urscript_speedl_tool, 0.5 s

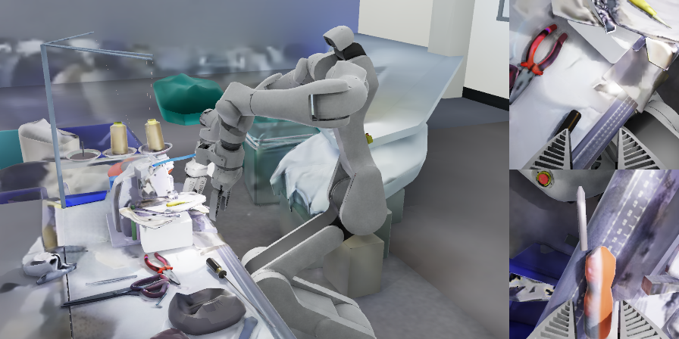R -250 848 1973, -31 95 4, -63 -18 -76, 46. L -108 682 1508, -17 95 27, 44 -17 88, 49. Base. Camera 871, 0 34 94, 100 0 0

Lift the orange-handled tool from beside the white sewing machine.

speedl(in_tool([-0.004, 0.003, 0.000, 0.00, 0.00, 0.00]), a=5) # right
rq_move(157) # right
speedl(in_tool([0.000, 0.000, 0.000, 0.00, 0.00, 0.00]), a=5) # left
rq_move(149) # left
set_base([0.000, 0.000, 0.000])
